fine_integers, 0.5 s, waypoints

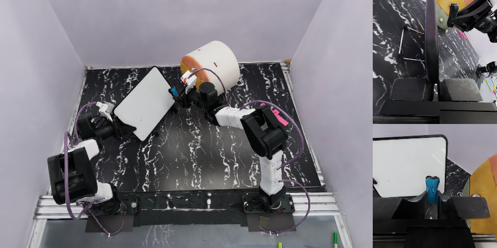R 446 56 142, 59 79 -16, 80 -60 1, 20. L 306 248 101, 64 -73 -26, -51 -65 56, 5. Camera -187 11 955, 51 0 -86, -1 -100 -1
44633,5611,14207,-18191,-9214,-15511,2028,30621,24796,10102,19862,-2269,11329,462

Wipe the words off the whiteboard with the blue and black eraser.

41894,4323,12299,-20009,-9228,-14304,0,30652,24811,10120,19860,-2298,11362,5130
